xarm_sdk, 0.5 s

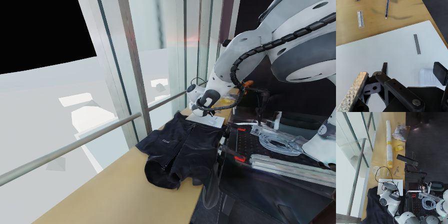R 526 -180 80, -17 -63 -76, -97 26 1, 78. Camera 305 591 467, 60 -68 -42, -77 -63 -8
arm.set_servo_cartesian([526.1, -179.7, 79.7, 179.5, -40.5, -104.6])
arm.set_gripper_position(759)

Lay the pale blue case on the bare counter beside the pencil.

arm.set_servo_cartesian([505.7, -135.0, 80.7, 179.4, -40.3, -108.0])
arm.set_gripper_position(755)
